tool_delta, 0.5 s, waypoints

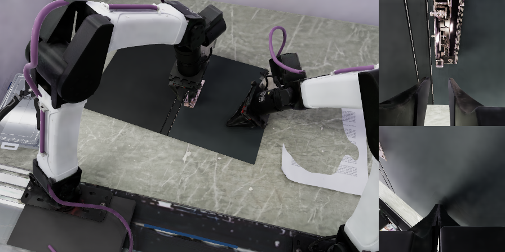R 113 699 386, -62 75 24, 69 66 -29, 0. L -8 665 445, 4 99 14, 94 1 -35, 23. Camera 712, 0 88 47, 100 0 0

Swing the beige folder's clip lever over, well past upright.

R497507502497500500500 L503501517500501500499
